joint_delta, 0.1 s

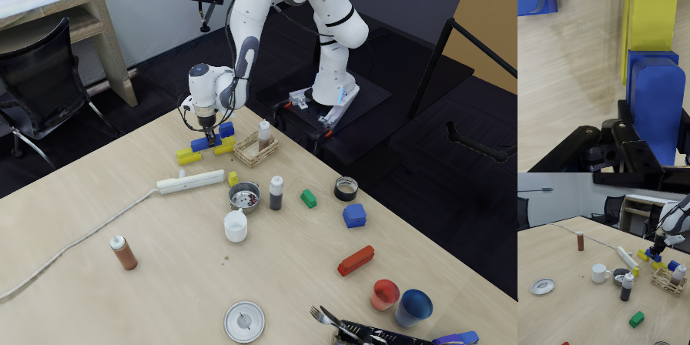R joints -12 36 -3 -121 4 157 0, 547 -143 71, -1 1 -100, 32 95 0, 31. Camera 1091 795 1122, -42 -49 -76, -76 65 0

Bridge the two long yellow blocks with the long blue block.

R497533502523502516498469
